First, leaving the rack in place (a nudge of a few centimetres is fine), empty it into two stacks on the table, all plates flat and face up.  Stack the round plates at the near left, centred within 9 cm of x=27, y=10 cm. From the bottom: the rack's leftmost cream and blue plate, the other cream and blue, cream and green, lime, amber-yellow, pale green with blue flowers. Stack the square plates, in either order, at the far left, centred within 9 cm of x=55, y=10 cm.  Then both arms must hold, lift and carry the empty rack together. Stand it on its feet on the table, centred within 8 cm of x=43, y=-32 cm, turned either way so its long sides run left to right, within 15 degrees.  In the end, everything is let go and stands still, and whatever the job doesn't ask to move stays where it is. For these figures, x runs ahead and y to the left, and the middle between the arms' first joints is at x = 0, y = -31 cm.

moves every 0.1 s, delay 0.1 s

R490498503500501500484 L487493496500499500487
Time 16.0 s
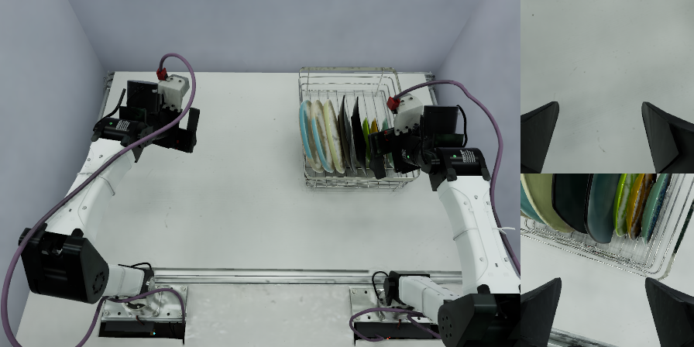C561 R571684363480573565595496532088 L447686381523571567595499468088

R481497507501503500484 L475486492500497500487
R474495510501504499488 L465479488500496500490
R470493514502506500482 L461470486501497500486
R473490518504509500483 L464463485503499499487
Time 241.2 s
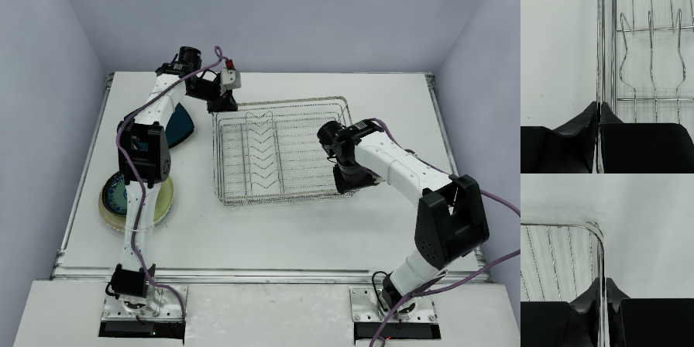C561 R553714360533594512509509401010 L480715427584552514510511401010

R503501494495499498521 L497502498497498502521
R503501493494498497515 L496504498497497504516
R503500493494498497500 L495504498497497504500
R503500493494498497500 L496504498497497504500
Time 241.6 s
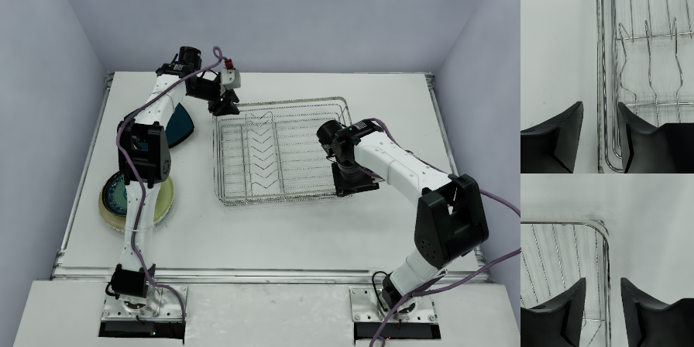C561 R553715361533594512507511401036 L481714427586549513508512401036

R504500493494498497500 L495504498497497504500
R504499493495498498500 L495503499497498503500
R501483494499498499500 L492489497499498502500
R499468494503498501500 L489474497502499500500
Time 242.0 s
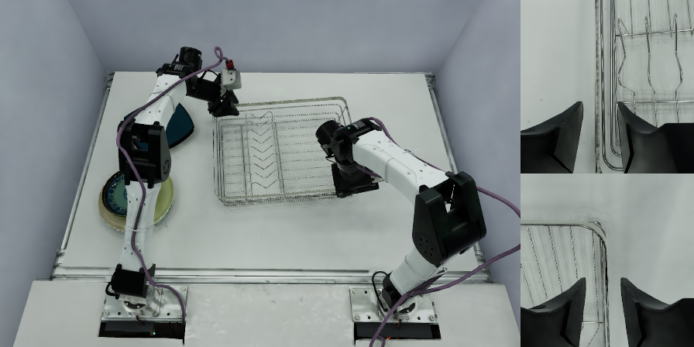C561 R553715360534593509507507401036 L480715426584552513509509401036

R496454495507498503500 L485458498505499499500
R495446494511498504500 L483443498509499497500
R495435489516499506500 L475427496517499495500
R496430486519500507500 L468418493525500492500
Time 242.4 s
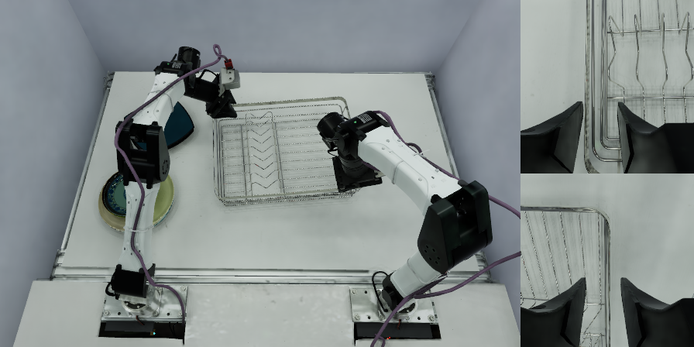C561 R551701360530594518509516402036 L478710423584553513511508401036

R500449488515501504500 L474434494522501492500
R503470493510502501500 L486452503519502493500
R506491497504502498500 L498473509514504494500
R505500501502502497500 L502491506508504496500
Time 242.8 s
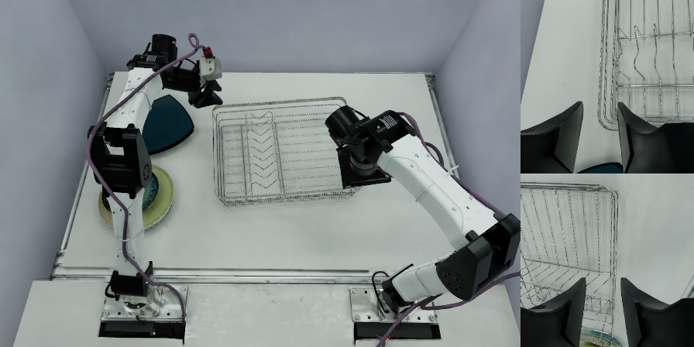C561 R549688356524593529508528404036 L470694421585548523514521403036

R504500502502501498500 L502493504506504496500
R504500503502501498500 L503494504506503496500
R503500503 L503495504505503497500
R502500502 L502497503503502498500
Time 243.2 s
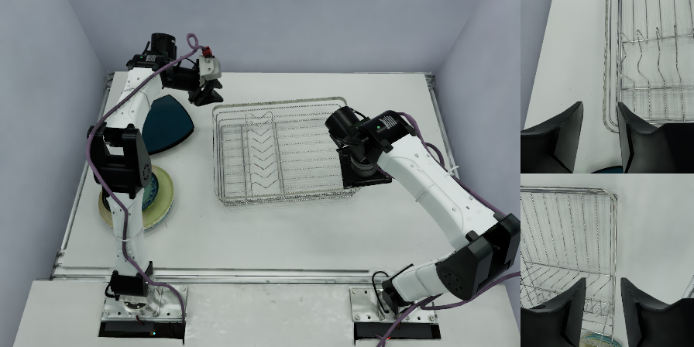C561 R550688356525592529508528404036 L471693422586545522512524404036

L500497502
L499498502
L499499502
L498499502
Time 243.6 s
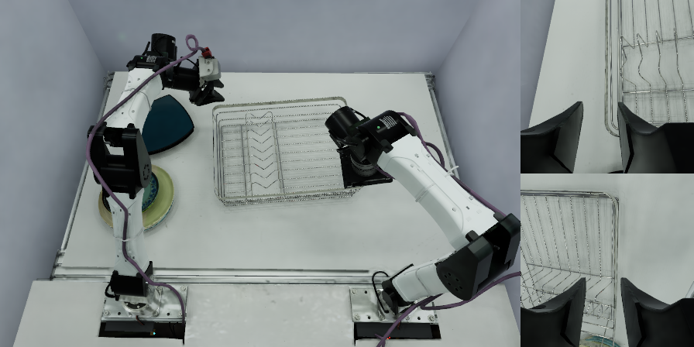C561 R551688357527592530507529405036 L472693422588543521510526404036

L498500502
L498501501
L498503500
L498504500
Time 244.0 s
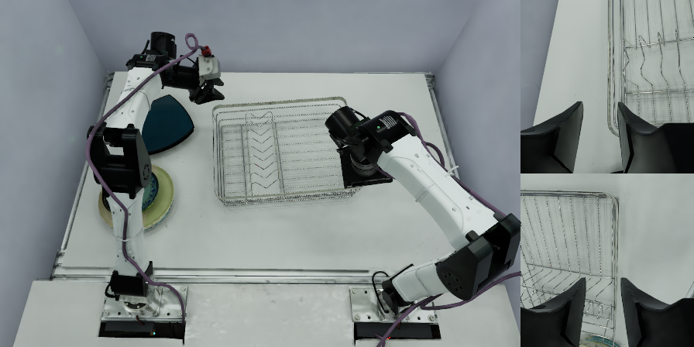C561 R551688357527592530507529405036 L472692422588543522510527404036

L498504500
L498504500
L499502500
hold
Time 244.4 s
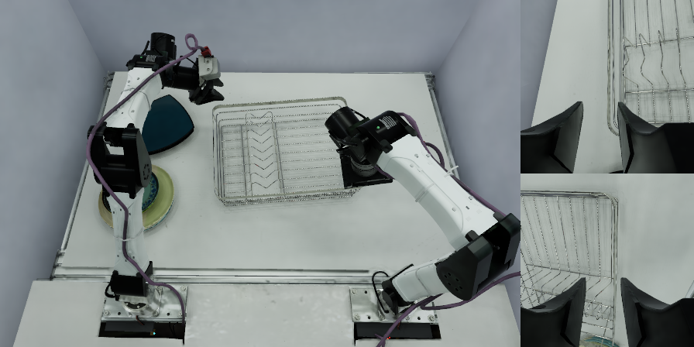C561 R551688356527592529507528404036 L471693422588543522511527404036

hold
hold
hold
hold
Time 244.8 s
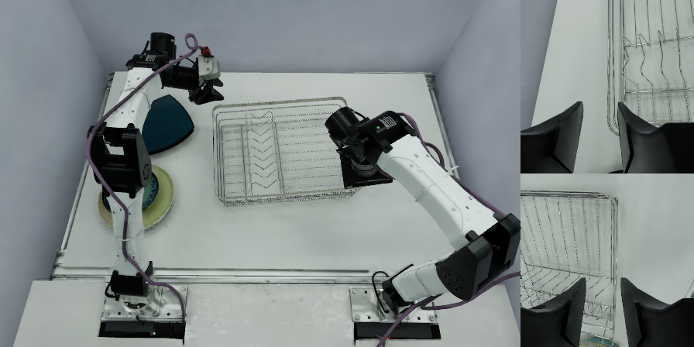C561 R551688356527592529507528404036 L471692422588543522511527404036

hold
hold
hold
hold
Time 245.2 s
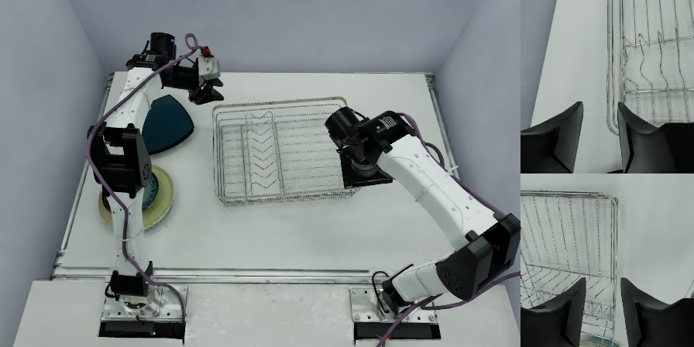C561 R551688356527592529507528404036 L471692422588543522511526404036

hold
hold
hold
hold
